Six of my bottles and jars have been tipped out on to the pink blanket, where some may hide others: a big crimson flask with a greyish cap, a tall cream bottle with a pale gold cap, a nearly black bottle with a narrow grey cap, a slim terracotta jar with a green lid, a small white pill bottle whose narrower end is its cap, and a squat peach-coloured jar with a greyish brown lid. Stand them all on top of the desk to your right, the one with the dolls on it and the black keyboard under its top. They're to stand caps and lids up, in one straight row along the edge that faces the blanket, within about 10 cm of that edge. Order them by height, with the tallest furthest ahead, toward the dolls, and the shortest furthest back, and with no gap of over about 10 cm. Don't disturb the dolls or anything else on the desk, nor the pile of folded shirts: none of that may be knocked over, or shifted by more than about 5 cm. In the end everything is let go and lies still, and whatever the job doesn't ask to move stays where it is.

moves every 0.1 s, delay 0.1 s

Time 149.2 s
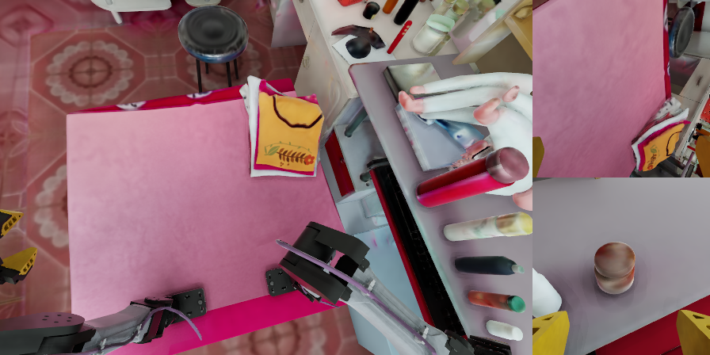C571 R628630192588545485483502401066 L386645260522566572511425565093

R492475500494505497500
R492471500492504496500
R493470501490503496500
R491469501488503497500
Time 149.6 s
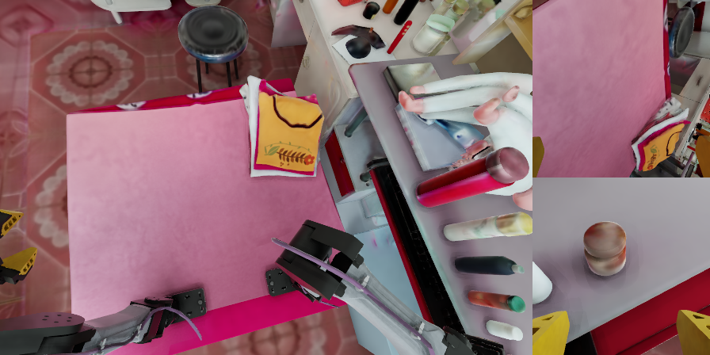C571 R625631192585549482479500402066 L386645260522566572511425565093

R494468501488502496500
R496467500489501495500
R499468500491500494500
R500469500492499493500
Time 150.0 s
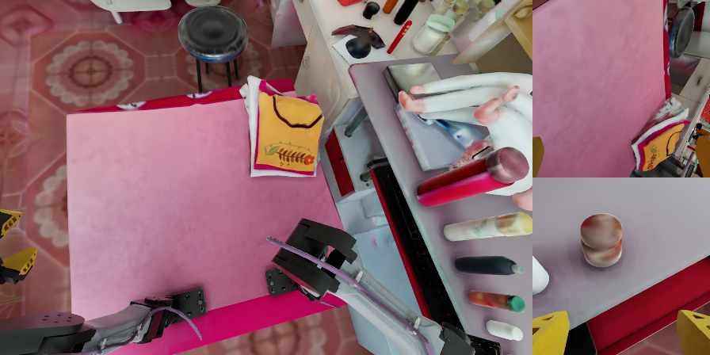C571 R623631192584550478477497403066 L386645260522566572511425565093

R500469501492499492500
R501468501492499492500
R501471501492499493500
R502478500494499494500
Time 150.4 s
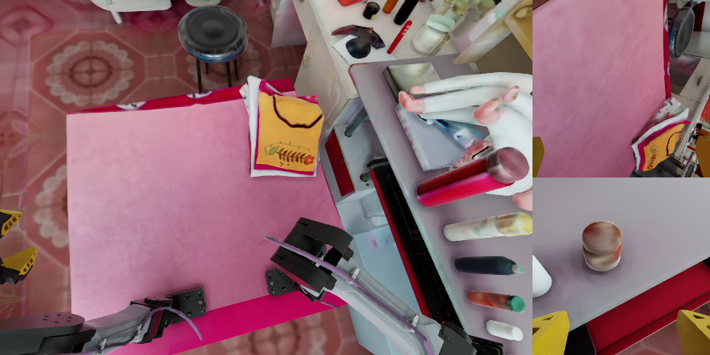C571 R623625192586546476477493403066 L386645260522566572511425565093

R502490499497499497500
R502497499
R502499499
R502499499
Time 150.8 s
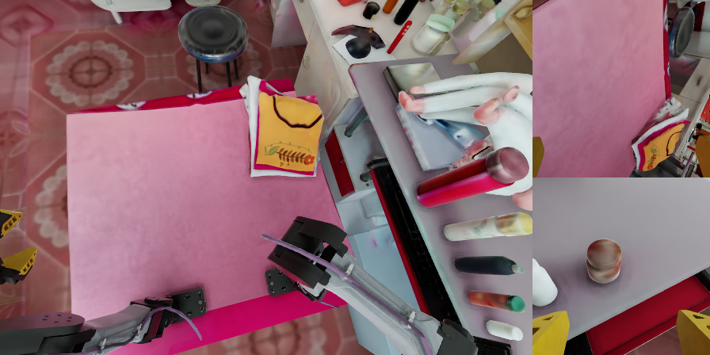C571 R623623192587544476477492403066 L386645260522566572511425565093

hold
hold
hold
hold
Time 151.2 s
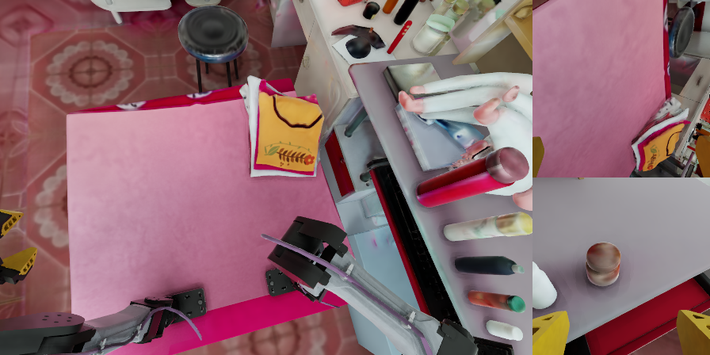C571 R624623192587543476477491403066 L386645260522566572511425565093

hold
hold
hold
hold
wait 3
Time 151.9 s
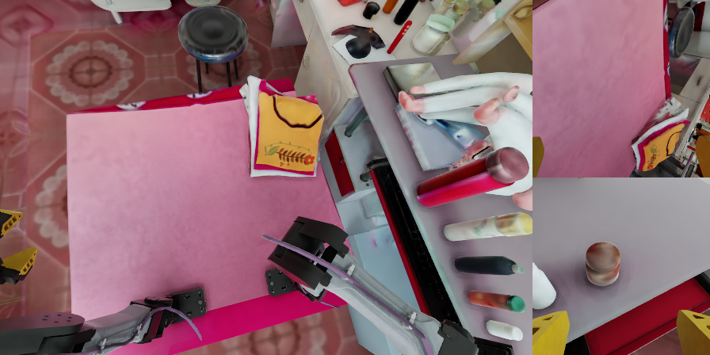C571 R624623192587543476477491403066 L386645260522566572511425565093

hold
hold
hold
hold
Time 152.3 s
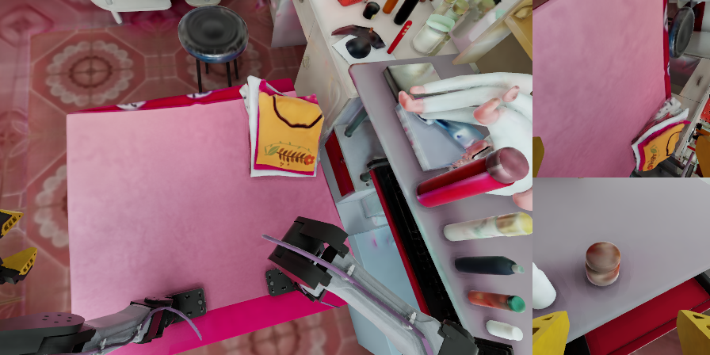C571 R624623192587543476477491403066 L386645260522566572511425565093

done
